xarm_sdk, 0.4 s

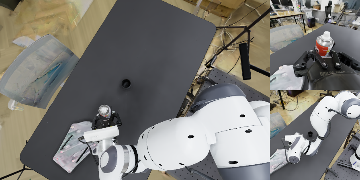R 544 221 152, 63 -63 -45, -71 -70 -2, 54. Camera 382 203 973, 11 -17 -98, -84 -55 0
arm.set_servo_cartesian([544.0, 221.2, 151.7, -177.8, -63.5, -47.5])
arm.set_gripper_position(521)

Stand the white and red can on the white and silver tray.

arm.set_servo_cartesian([563.6, 282.2, 149.3, -180.8, -65.0, -37.1])
arm.set_gripper_position(133)
